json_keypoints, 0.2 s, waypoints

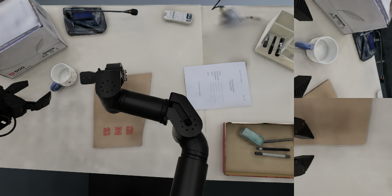R 546 -14 52, 24 3 -97, 97 7 24, 36. L 468 302 155, 64 -28 -71, -41 -91 0, 108. Camera 295 -196 977, 15 6 -99, 1 -100 -6
{"right": {"points": [517.0, -17.7, 168.0, 518.5, -15.9, 44.7, 573.1, -12.1, 58.3]}, "left": {"points": [390.6, 336.1, 240.9, 441.6, 243.9, 155.1, 493.6, 360.6, 155.7]}}

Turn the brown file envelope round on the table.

{"right": {"points": [521.3, -6.2, 149.2, 519.6, -6.2, 26.0, 574.3, -2.2, 38.0]}, "left": {"points": [389.2, 335.5, 238.5, 439.4, 243.2, 152.3, 491.6, 359.9, 152.5]}}
